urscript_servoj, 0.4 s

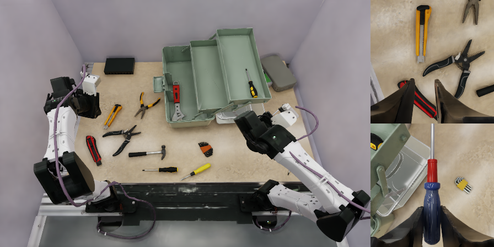R joints 39 57 57 -62 55 80, 234 -272 228, 70 -48 -53, -69 -65 -31, 20. L joints 20 81 68 -42 22 28, 337 377 184, 61 -17 -77, -27 -96 0, 28. Camera -161 15 972, 48 -1 -88, -1 -100 0
servoj([0.6768, 0.9906, 0.9871, -1.0806, 0.9535, 1.3913]) # right
rq_move(199) # right
servoj([0.3502, 1.4122, 1.1955, -0.7316, 0.3782, 0.4851]) # left
rq_move(178) # left

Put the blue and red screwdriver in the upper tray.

servoj([0.3741, 1.0852, 1.1916, -0.6507, 0.7040, 0.6776]) # right
rq_move(255) # right
